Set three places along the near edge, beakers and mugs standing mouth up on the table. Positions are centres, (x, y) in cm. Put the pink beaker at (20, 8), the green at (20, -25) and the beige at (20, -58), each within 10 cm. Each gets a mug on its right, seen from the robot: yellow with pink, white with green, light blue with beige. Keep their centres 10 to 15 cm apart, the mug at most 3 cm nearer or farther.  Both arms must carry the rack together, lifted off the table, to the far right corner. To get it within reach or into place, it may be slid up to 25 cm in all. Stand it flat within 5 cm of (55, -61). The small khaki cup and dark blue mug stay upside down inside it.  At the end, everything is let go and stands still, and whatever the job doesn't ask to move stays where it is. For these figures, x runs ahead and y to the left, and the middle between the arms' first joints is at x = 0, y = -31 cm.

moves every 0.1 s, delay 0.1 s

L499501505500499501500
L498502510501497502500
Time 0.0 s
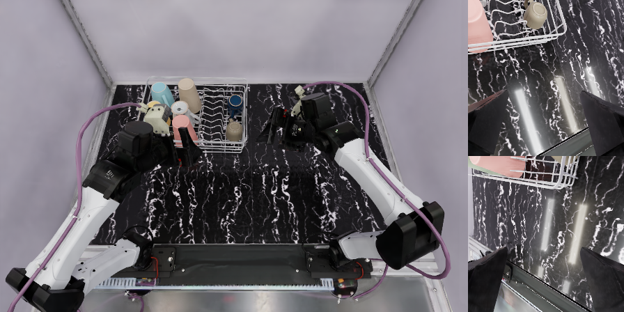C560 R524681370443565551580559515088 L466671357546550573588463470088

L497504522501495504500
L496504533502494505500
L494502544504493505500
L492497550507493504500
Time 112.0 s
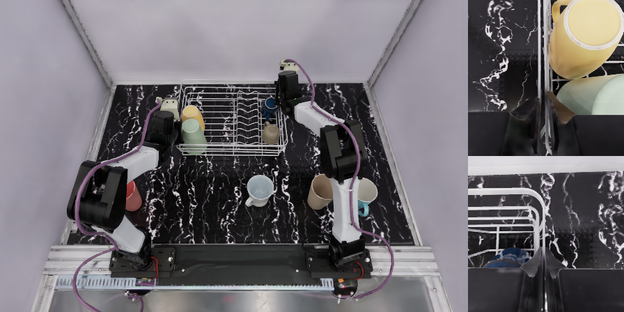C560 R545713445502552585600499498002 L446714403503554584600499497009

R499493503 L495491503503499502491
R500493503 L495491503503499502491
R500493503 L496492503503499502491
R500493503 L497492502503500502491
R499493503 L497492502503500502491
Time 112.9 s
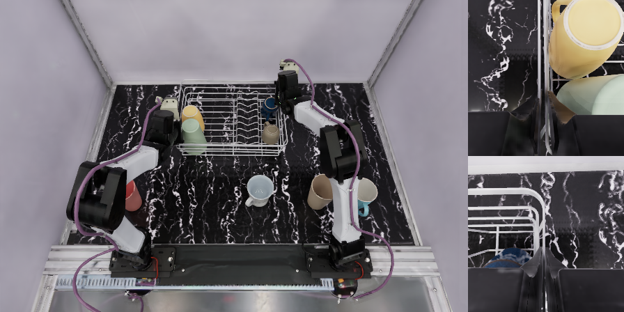C560 R545713445502553585600499498002 L446714403503554584600499497009

R500493503 L498494504503500502491
R500494503 L499495503
R501494503 L499496503
R501494503 L499496503
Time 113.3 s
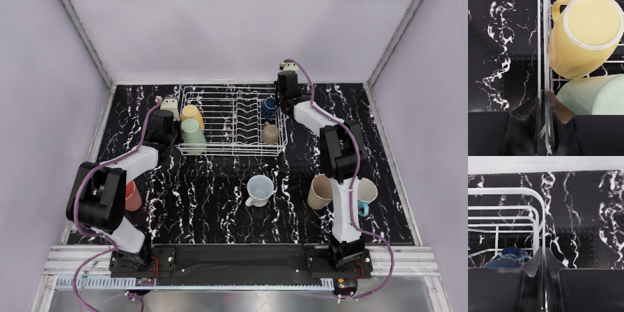C560 R544713444502553585600499498002 L446713403503554584600500497009

R501494503 L499496503
R501494503 L499496503
R501494503 L499496503
R501494503 L499496503
R501494503 L499496503
R501494503 L499496503
R501494503 L499497503
R501494503 L499497503
R500495503 L499497503
R501495503 L499497503
R501495503 L499497502
R500495503 L499497502
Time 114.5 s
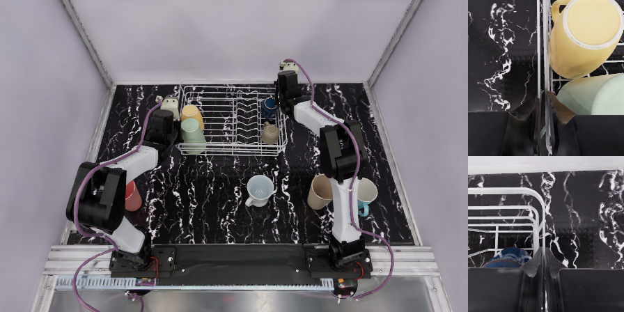C560 R544713444502553585600499498002 L446713403503553584600501496010

R500495502 L499498502
R500495502 L500498502
R501496502 L500498502
R501496502 L500498501
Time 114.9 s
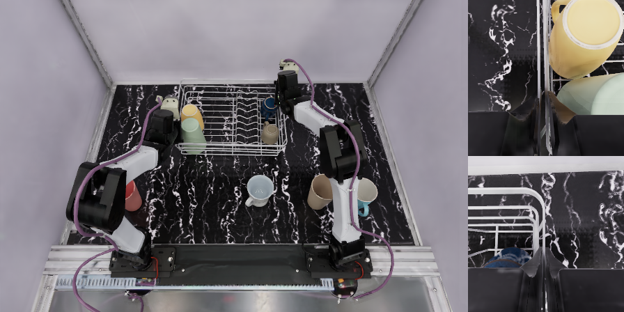C560 R544713445502552585600499498002 L446713403503553585600502496010

R501496502
R501497501
R501497501
R501497501
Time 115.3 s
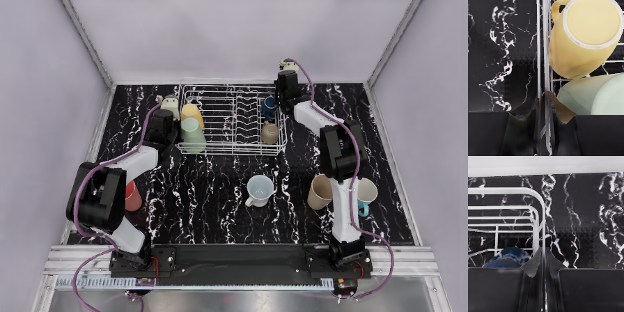C560 R544712445502552586600499498002 L446713403502552585600502496010

R501498500
R501498500
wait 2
L500506500
L500511500
L500515500
L500520500
L501519500
L500519499
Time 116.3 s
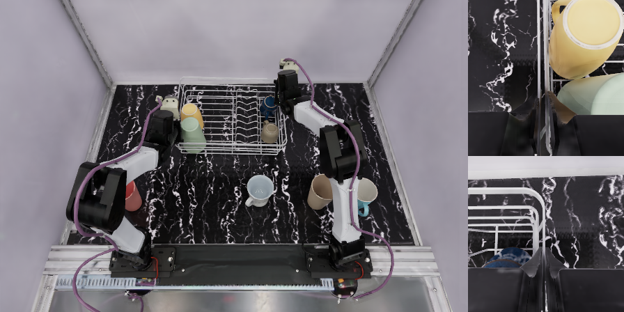C560 R544712445502551586600499498002 L446713404502551586600502497010

L500518499
L500518498
L500518498497500499491
L500518498497500499491
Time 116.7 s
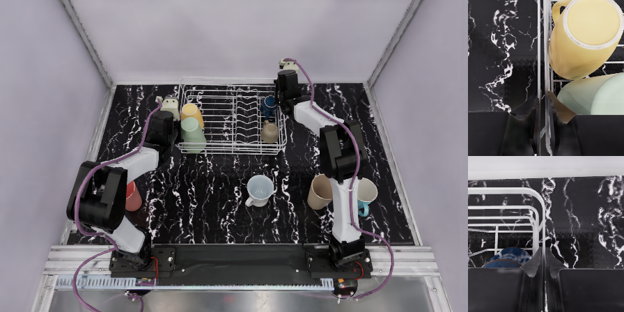C560 R544712445502551586600499498002 L446713404502550587600502497010

L500517498497500499490
R500502498 L500514497497500499490
R499502498 L500512497497500499490
R500502498 L500511497497500499490
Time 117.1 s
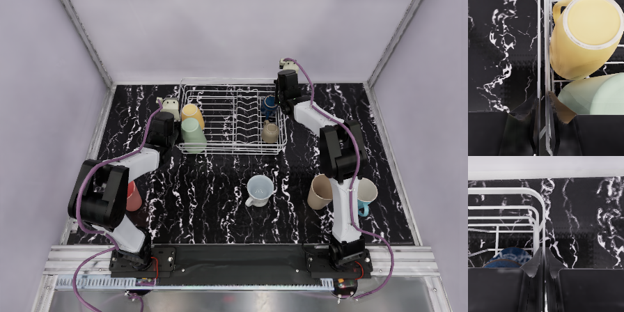C560 R544712446503550586600498498002 L446714404502550587600501497010

R499502498 L500506496497500499514
R499502498 L500500496497500499511
R499502498 L499495496497500499510
R497497502 L506498490492503496500
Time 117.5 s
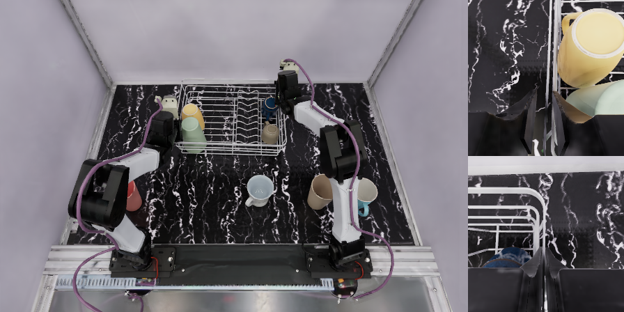C560 R545713445504553585600498497002 L442711407495544590600506502021

R497496502 L512502487490506494500
R497496502 L512502487490506494500
R497496502 L512502487490506494500
R497496502 L512502487491506494500
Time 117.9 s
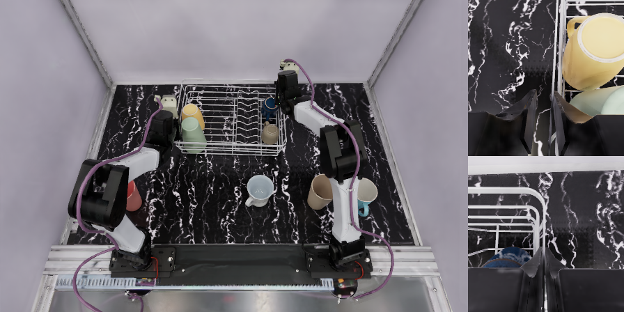C560 R545713444504553585600498497002 L442711407495545589600507502021

R498496502 L512502487491506494500
R498496502 L512502487491506493500
R498497502 L512504488491505494500
R498497502 L511510488490505494500
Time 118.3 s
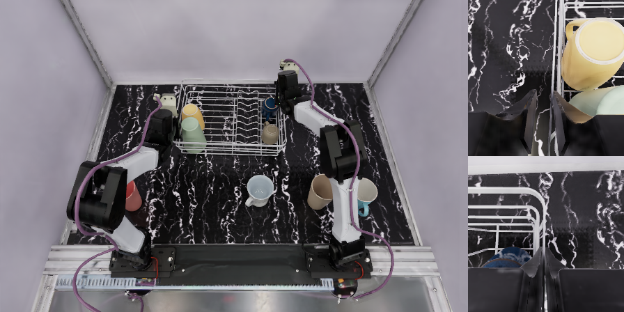C560 R545713444503553585600498497002 L442708407496544590600506502021

R498497502 L511520487489505496500
R498497502 L509528485487505497500
R498497502 L508526486488505498500
R498497502 L506522488491504499500
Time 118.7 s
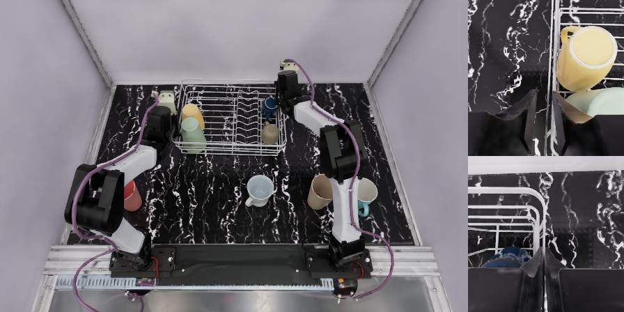C560 R545713444503553585600498497002 L444707406499545589600502500021

R498497502 L503517492493502500500
R498497502 L501512495496501501500
R498497502 L499510497497500501500
R499497502 L499507498
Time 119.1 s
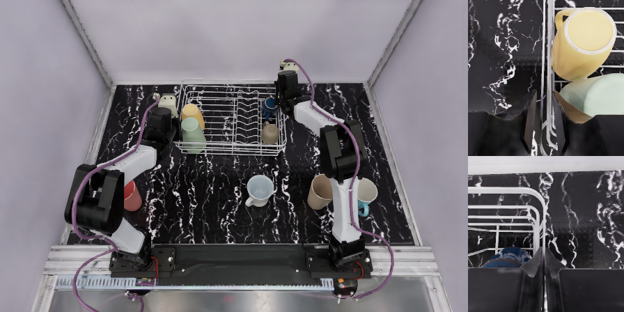C560 R545713445503553585600498497002 L445710404502551586600500498021

R499497502 L499506499
R499498501 L499505499
R499498501 L499504499
L499502499
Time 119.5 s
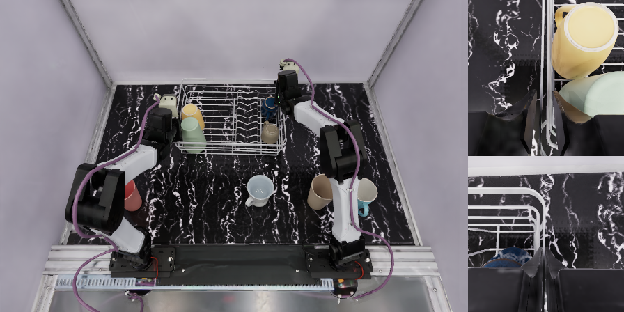C560 R545713445503552585600499498002 L445711404502552586600501498021

hold
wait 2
L499499504501501501500
L499499509501503501500
L499499508
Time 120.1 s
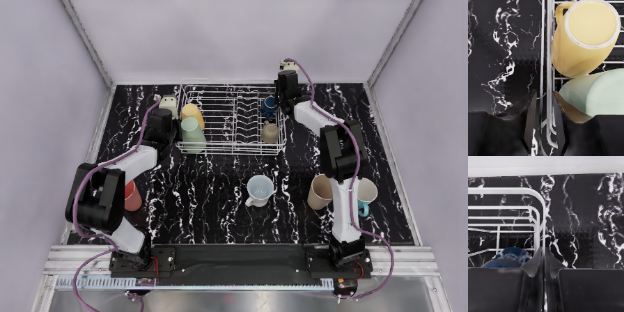C560 R545712445503552586600499498002 L445712403502553585600501498021

L499496508
L500490508503502500478
L501488508504502500478
L500489507503501500488
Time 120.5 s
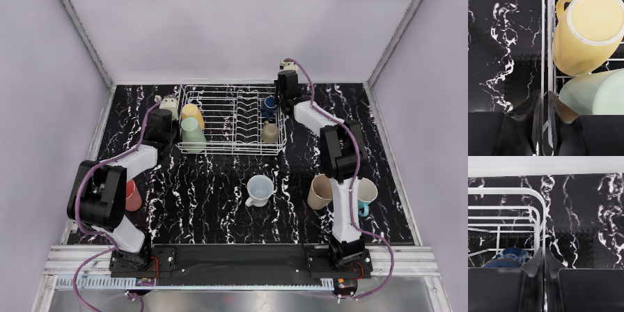C560 R544712445502552586600499498002 L444713404501553585600501498003

L502491505502503500500
L503491505502503500500
L503491505502503500500
R502495500 L503487505502502500497
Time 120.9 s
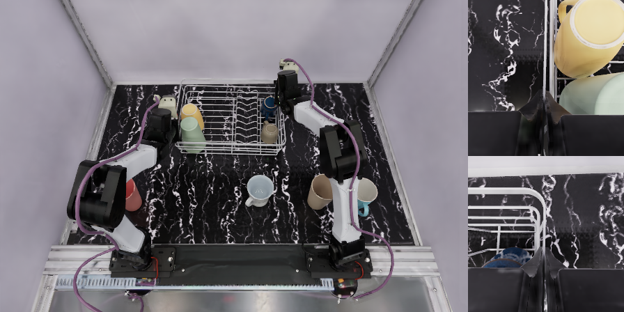C560 R544712445502552586600499498002 L443714404501554584600501498003

R502491500 L504483504503502500497
R502481500 L504472504503502500497
R503470500 L504462504504502499497
R503460500 L505453504505502499497
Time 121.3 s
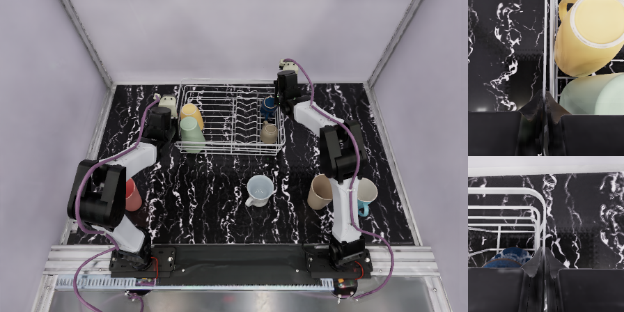C560 R544713445502552585600500498002 L443713404501556583600502497003

R503451501 L505446504506502498497
R502451502 L504445504508501499497
R502452502504500500499 L503447504510500499497
R502458502505500500499 L504454504511500499497
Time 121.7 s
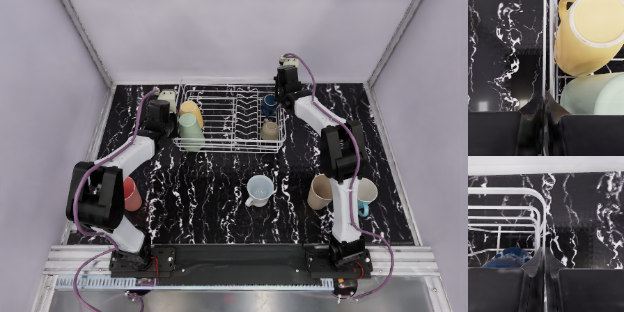C560 R544708444502555583600499498002 L443709404502560580600502496003

R503464501505500500499 L503459504511500499497
R503466502505501500499 L503462505511500498497
R503466503505501500499 L503462506511500498497
R503465503506501500499 L503461507512500498497
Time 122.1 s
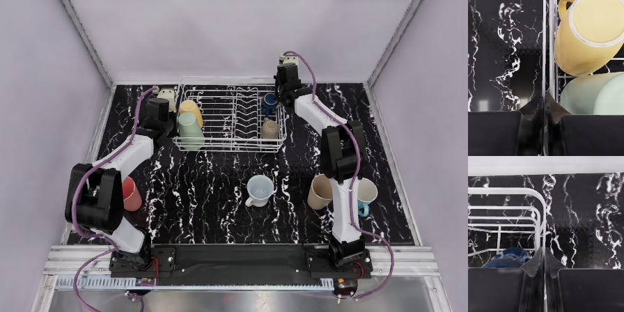C560 R544707444502556583600498498002 L443707403502561579600502496003

R503465504506501500499 L503460508512500499497
R503467504506501501499 L503461508512500499497
R504474503505501500499 L503466509511500499497
R504487502503501500499 L503477507508500499497
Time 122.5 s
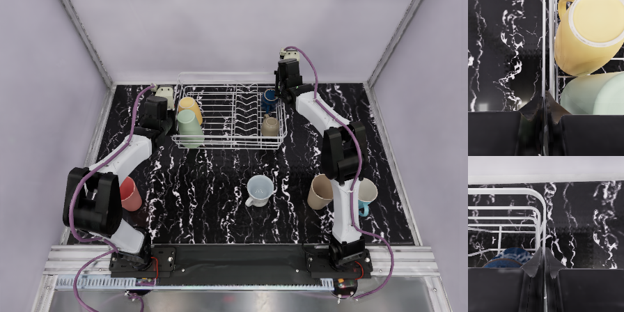C560 R543700445501553585600500499001 L443702404502557582600502497003

R503503500 L504489506505500499497
R503514500497501498500 L504497505503500499497
R502517500497500498500 L503499505
R501516500497500498500 L503499505
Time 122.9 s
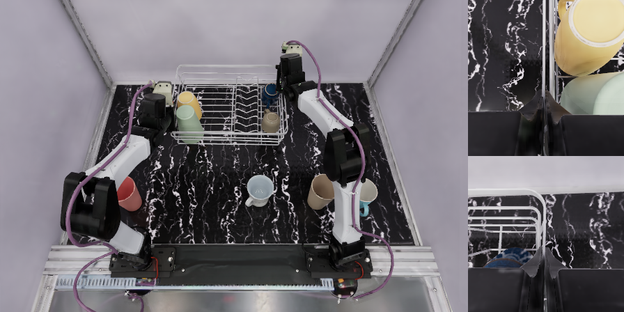C560 R543694445501550587600500498001 L443698404502554584600502496003

R501516500497500498500 L503499505
R501516500497500498500 L502500505
R501516500497500498500 L502500504
R501515500497500499500 L502501504
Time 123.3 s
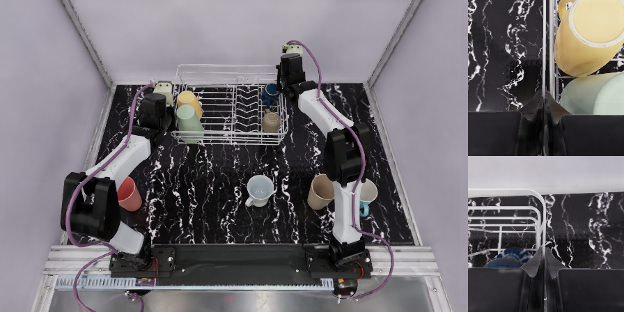C560 R544694445502549587600500498001 L443697405501553585600503497003

R500515500497500499499 L502502503
R501515500497500499499 L502503502
R500513500 L502502502
R500509499 L502500501
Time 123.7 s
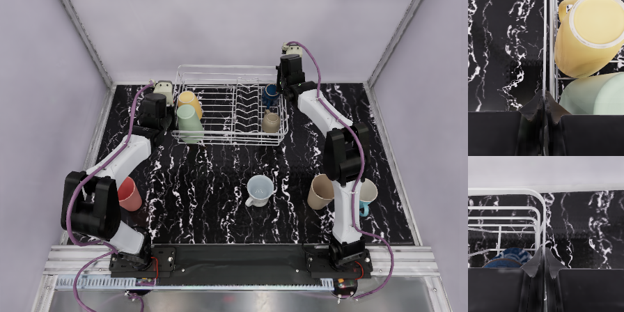C560 R544696445502551586600500498002 L443698405501553585600503497003

R500503499 L502499501
L501498501
L501498501
L501498501
L501498501
L501498501
L501498501
L501499501
L501498501
R503500499 L504499501
R506500499 L507499501
R514500500 L515499502
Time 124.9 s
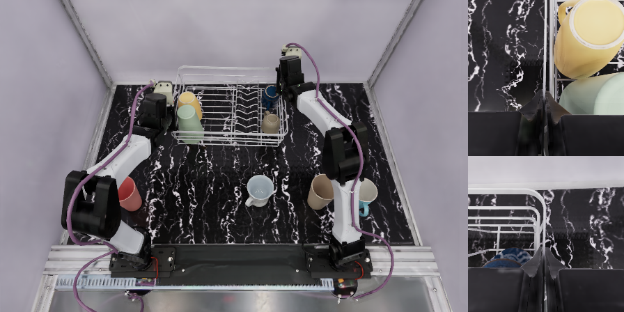C560 R544698445502552586600499498002 L443698405501553585600502497003

R520498500 L523498502
R529494502 L533498504
R536489504503498501499 L540497506
R540482505504497501499 L543492508
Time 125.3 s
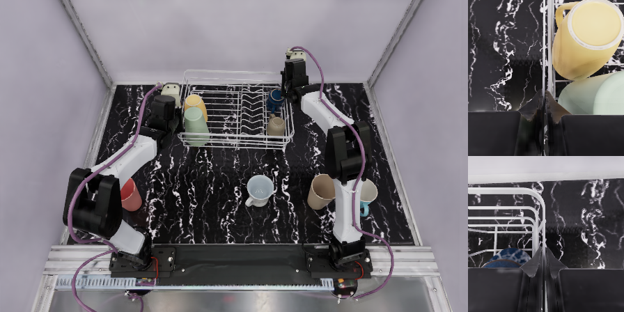C560 R551704445505556583600497496002 L451700404503554584600501496003

R542475506506497502499 L543487510503499500497
R541469507508497502499 L542483510504498500497
R540466507508496502499 L542483509503498501496
R540466506508496502499 L541487507502497502496
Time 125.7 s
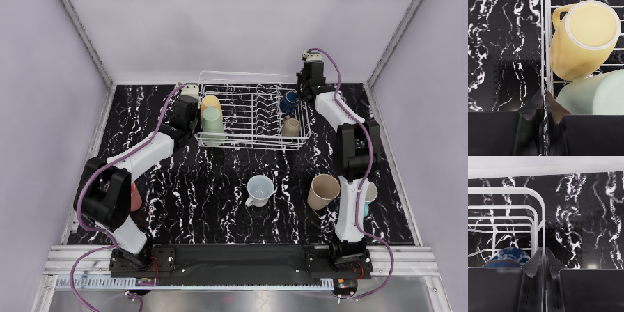C560 R566707446506558582600497495002 L466701406504553585600500495004

R539468506508495502499 L540490506501497502496
R538469506508495502499 L539491505501497502496
R536470505507494502499 L538491504501497503496
R535470506507494502499 L538491504500496503496
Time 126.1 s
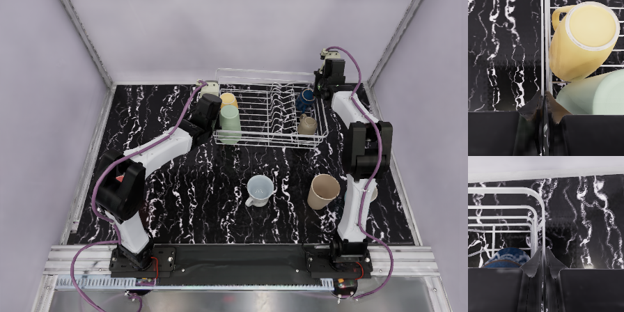C560 R581706447506557582600497494002 L481700408505552585600499494004

R535470507508494502499 L538492503500496503496
R534469508508493502499 L537492503500496503496
R531469510508493501499 L535493502500495503496
R530469513508492501499 L533493503500494504496
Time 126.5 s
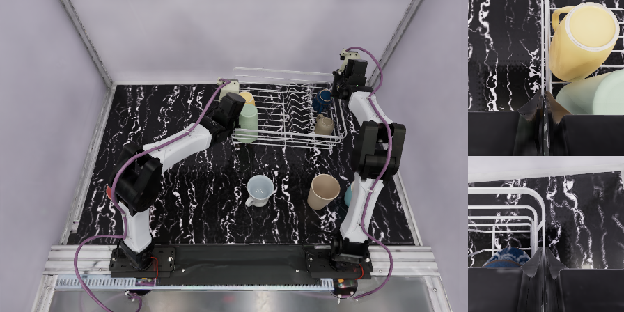C560 R597706446508557582600498492002 L496699409507552585600499492004

R529471515508492502499 L532493503500494504496
R527477517507491503499 L532496502499493505496
R524484515505491503499 L529500500499493505496
R511487513504491503499 L515502498498493506496
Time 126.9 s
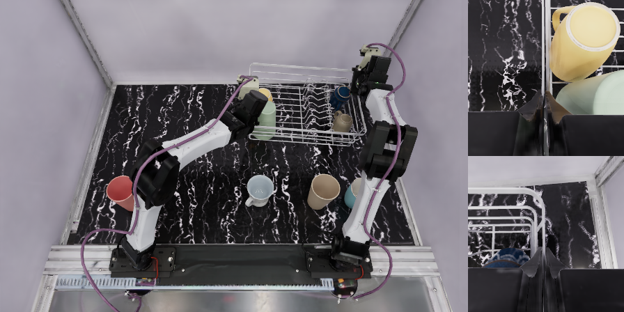C560 R613702447510555583599496491002 L512698411508550586600498492004

R506488511504491504499 L511503497498494505496
R502487511505491504499 L508500497498494506496
R503485513506491505499 L508497499499494506496
R500483512506491505499 L506498499500494506497
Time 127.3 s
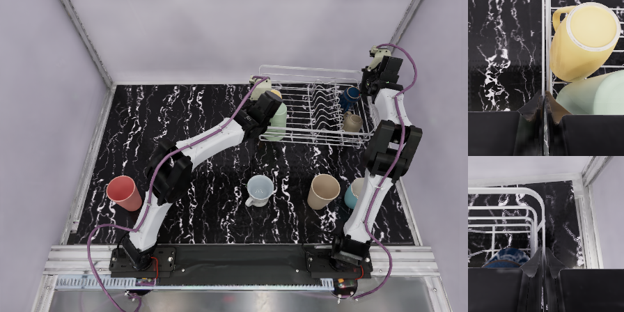C560 R623704448510556582599496491002 L521699411508552585600498493004

R497482512506491504499 L503499497500494506497
R493483512506491504499 L499498497500494506497
R491484513506491505499 L497497498500494506497
R491484513506491505499 L497498498500495506497
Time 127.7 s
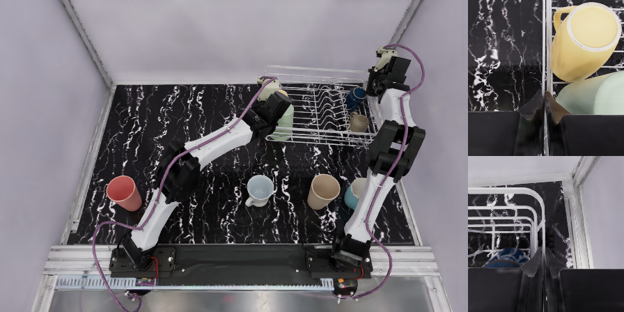C560 R627704448510556582599495491002 L526700411507552585600497493004

R491483512506491505499 L497498498500495506497
R488483511506491505499 L494497498500495506497
R489483511506491505499 L495497498500495506497
R489483512506491505499 L495497498501495506497
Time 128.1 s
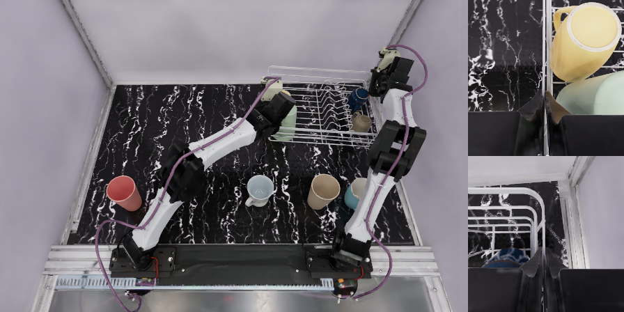C560 R630705448510556582599495491002 L528701411507552585600497493004

R487482512507491505499 L493497498501495506497
R485482511507491505499 L491497497501495506497
R483482510506491505499 L489496497500495506497
R483482511506491505499 L489495498501495506497
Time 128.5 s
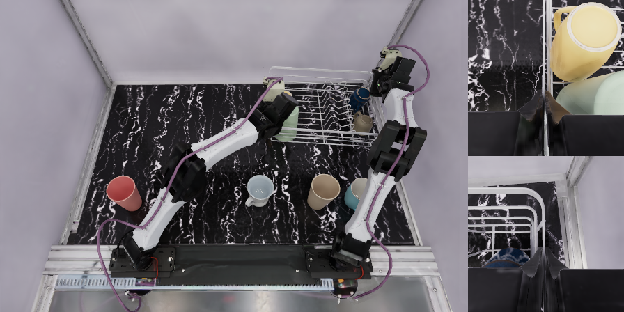C560 R631705448510556582600495492002 L529702411507552585600497493004

R483482511506491505499 L489495498501495506497
R482482511507491505499 L489495498501495506497
R483483510506492505499 L489496498500495506497
R485486507505493504499 L489499499500496505497
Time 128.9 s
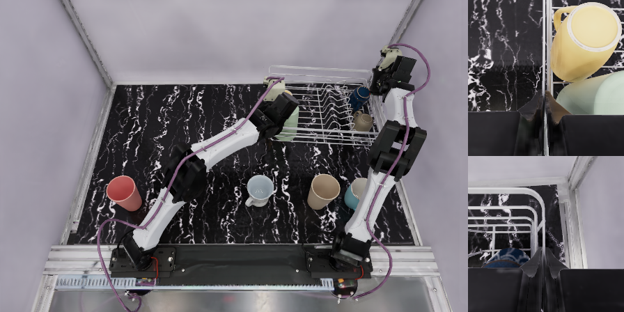C560 R630704449508555583600496493002 L529700411506551586600498495004

R487488506504494504499 L490502500500497504497
R489492504503496503499 L492505500499498503497
R491496503502497503499 L495506499499499503497
R493499501 L496505499
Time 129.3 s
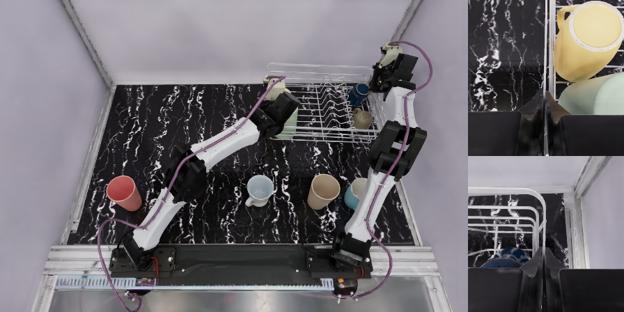C560 R628701451503552585600498498002 L527699411502551586600501497003

R495499501 L497504500
R496499501 L498503501
R497500501 L499503501
R497500500 L499503501
